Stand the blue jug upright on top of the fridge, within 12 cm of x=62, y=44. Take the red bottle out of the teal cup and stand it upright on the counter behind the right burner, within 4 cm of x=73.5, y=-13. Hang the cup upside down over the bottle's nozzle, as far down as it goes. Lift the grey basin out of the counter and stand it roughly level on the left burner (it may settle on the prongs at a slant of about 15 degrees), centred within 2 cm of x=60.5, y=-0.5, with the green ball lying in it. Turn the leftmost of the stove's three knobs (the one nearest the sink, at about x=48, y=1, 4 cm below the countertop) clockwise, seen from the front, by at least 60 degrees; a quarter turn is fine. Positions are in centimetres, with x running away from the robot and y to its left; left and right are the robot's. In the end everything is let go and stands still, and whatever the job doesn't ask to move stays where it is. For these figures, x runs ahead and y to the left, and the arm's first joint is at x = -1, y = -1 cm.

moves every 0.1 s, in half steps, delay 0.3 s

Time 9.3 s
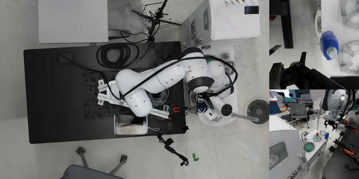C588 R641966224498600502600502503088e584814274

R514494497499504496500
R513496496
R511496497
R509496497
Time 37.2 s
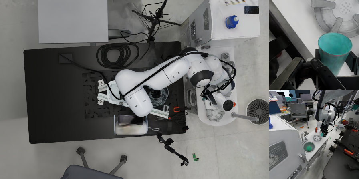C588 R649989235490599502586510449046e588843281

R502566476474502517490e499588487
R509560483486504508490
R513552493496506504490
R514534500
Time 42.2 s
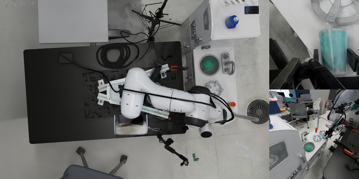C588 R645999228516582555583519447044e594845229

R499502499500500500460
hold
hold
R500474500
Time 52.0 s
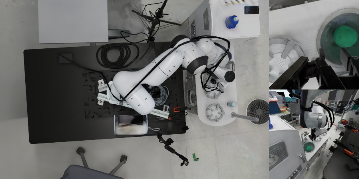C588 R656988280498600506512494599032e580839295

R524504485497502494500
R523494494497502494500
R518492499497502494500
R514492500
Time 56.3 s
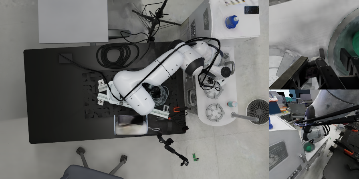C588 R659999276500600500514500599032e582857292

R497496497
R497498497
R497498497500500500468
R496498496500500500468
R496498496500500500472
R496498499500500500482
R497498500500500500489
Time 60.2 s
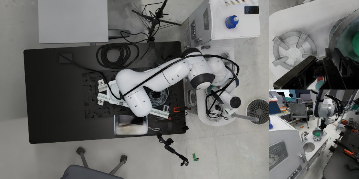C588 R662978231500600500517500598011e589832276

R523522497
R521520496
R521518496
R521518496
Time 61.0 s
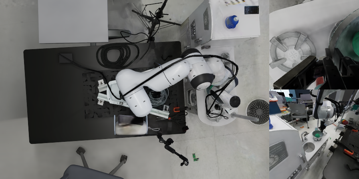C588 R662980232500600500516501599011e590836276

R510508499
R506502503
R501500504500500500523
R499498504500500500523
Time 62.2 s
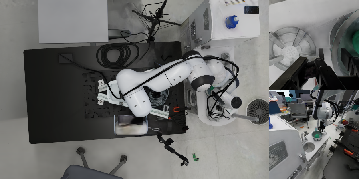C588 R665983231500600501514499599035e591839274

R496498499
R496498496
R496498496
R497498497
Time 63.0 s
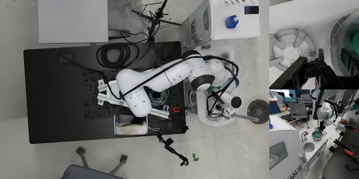C588 R665983231499600500515500599035e591839275

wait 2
R500476500
R500454500
R474436520503496497500
R449426542507492496500
R406440573513484493500
R376458591514478489500
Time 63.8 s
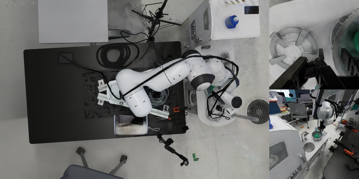C588 R664979231499600499514501599035e589834277

R366490595514476486512
R364512590511476486512
R392538564506480486509
R422558541501484487500
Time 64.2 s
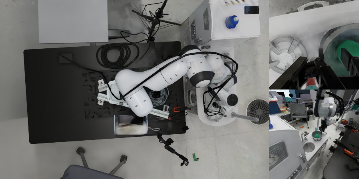C588 R651975241501600505507495600038e586826279

R453572518499488490500
R475582503496490490500
R489592494496492490500
R496600493493492490500
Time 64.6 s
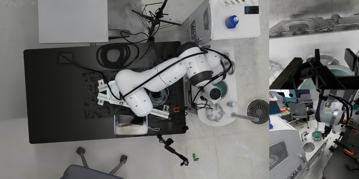C588 R635982252504600509498491600047e585823281

R503592494493494490500
R507582493492494491500
R513558493493496493500
R517538492494498494500
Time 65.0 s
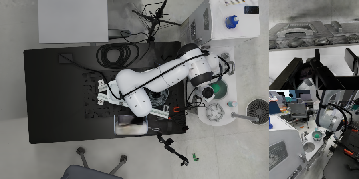C588 R630993253506599509495492600047e587830280

R518522490496500493500
R517514492496500493500
R516510490496500493500
R513510490496500493500
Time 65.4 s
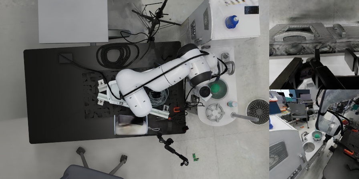C588 R630999253506600508493493599047e588836281

R510510493
R506510494
R503508497
R501504499
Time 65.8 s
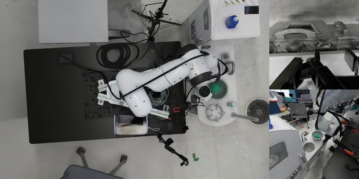C588 R631999253509599506493494600047e588837280

hold
hold
R500496503
R499496501
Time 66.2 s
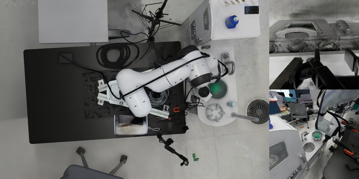C588 R632999252510599506493495600047e589838279

R499496501
R499496501
R499496501
R499496501
R499496501
R499510499499500501460
R497526494499500501460
R497540491499500501460
R497554489500500500468
R499562487500500500477
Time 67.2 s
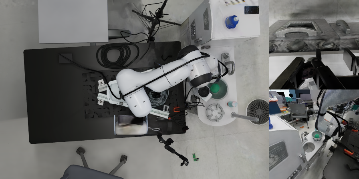C588 R632999252509599506493495600028e589839279

R501566487500500500487
R507560490
R514552492
R518542493
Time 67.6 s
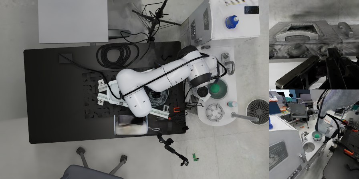C588 R631999251509599505493496600000e589844280

R520536494
R516532496
R511532494
R507534496
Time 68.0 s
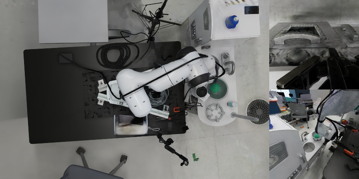C588 R632999251509599505492496600000e590849279

R506534494
R504536496
R504534496
R504530496
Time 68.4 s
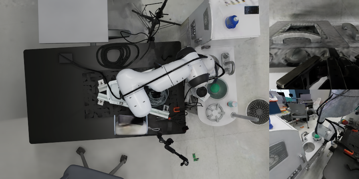C588 R632999250510599505491496600000e590852279

R506524497
R504518499
R503516497
R503514497
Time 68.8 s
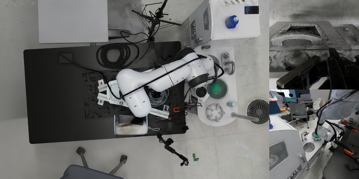C588 R633999250510599505491496600000e590854279

R503514497
R503512497
R501510499
R501506501
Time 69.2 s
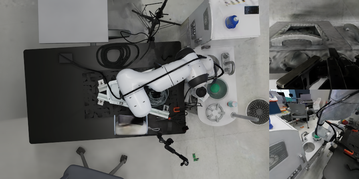C588 R633999250510599505492496600000e590855279

hold
R501498504
R501496504
R501496504
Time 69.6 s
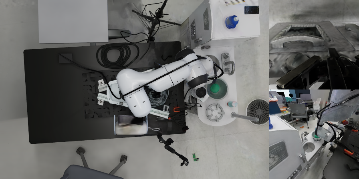C588 R633999249509599505493496600000e590857278

R501496504
R501496504
R500496503
R500496503
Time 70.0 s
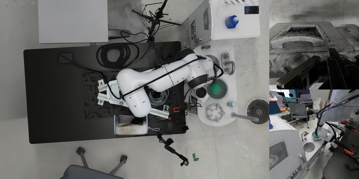C588 R633999250509599505493496600000e590857278

R501496501
R501494501
R493496501
R484496498
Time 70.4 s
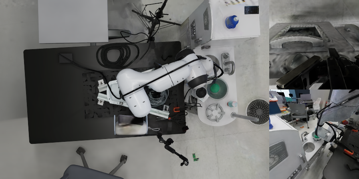C588 R633999250509599505493495600000e590857278

R479490498
R473482496
R473464496
R476448496
R482432498
R484422498
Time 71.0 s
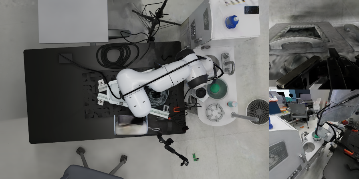C588 R632999250509599506494495600000e590855278

R487414501500498500540
R490410501499496501540
R494406503499496501540
R497404506497496503540
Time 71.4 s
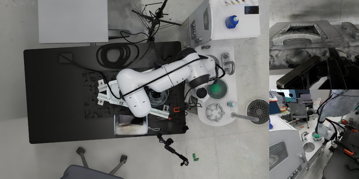C588 R633999250510599506495494600004e590848278

R499410507497498503540
R494420506499500504540
R486444500497500503540
R479466496496500504538
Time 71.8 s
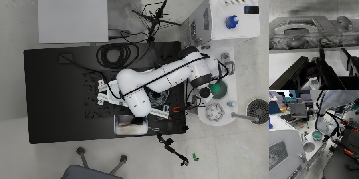C588 R637998252511599507493494600046e589838278

R475482491496500504529
R476492490496500504520
R479494490496500504511
R482492490
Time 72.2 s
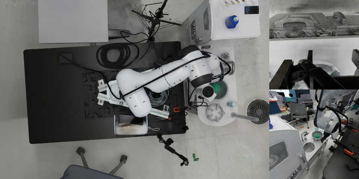C588 R637994253510599507493493600082e588832279

R486492494
R492492497
R497494500
R500496500
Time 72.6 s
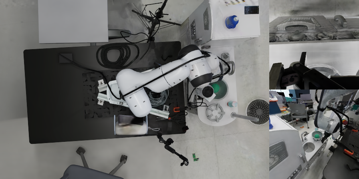C588 R635993252509599506493495600089e588832279

hold
hold
hold
hold
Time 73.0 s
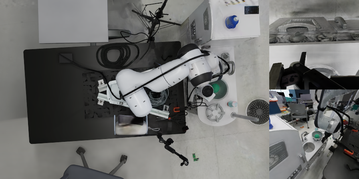C588 R634993252509599506493495600089e587831280

hold
hold
hold
hold
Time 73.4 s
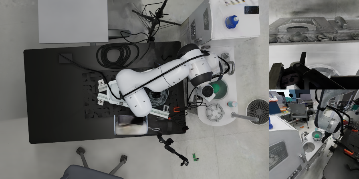C588 R634993252509599506493495600089e587831280

hold
hold
hold
hold
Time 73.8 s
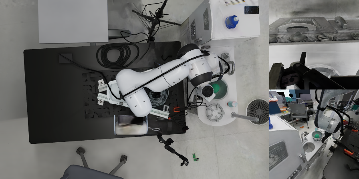C588 R634993252509599506493495600089e587831280

hold
hold
hold
hold
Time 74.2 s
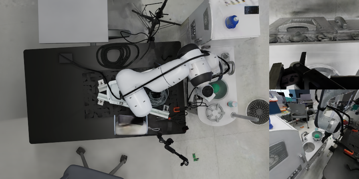C588 R634993252509599506493495600089e587831280

done
